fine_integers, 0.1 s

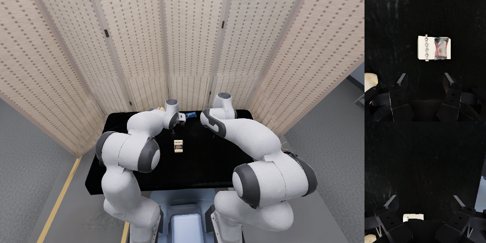R 466 -194 275, 0 0 -100, -100 -8 0, 85. L 524 87 184, 2 1 -100, -100 -7 -2, 57. Camera -120 33 1109, 63 -1 -78, -1 -100 1
46604,-19394,27491,23112,-21277,-96,8498,52417,8693,18352,-22840,21257,-139,5725

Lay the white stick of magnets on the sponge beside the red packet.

46614,-19371,27513,23115,-21270,-109,8492,50279,9537,19640,-23041,21402,12,8500
